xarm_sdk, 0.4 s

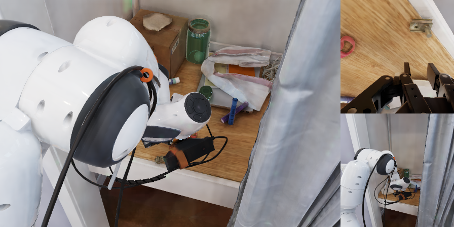R 564 110 66, 17 48 -86, -92 40 4, 30. Camera 59 -275 877, 56 37 -74, 55 -83 0
arm.set_servo_cartesian([563.5, 110.4, 65.9, 177.4, 30.5, -115.0])
arm.set_gripper_position(294)

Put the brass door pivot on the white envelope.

arm.set_servo_cartesian([537.7, 86.6, 65.9, 179.6, 29.7, -115.0])
arm.set_gripper_position(292)
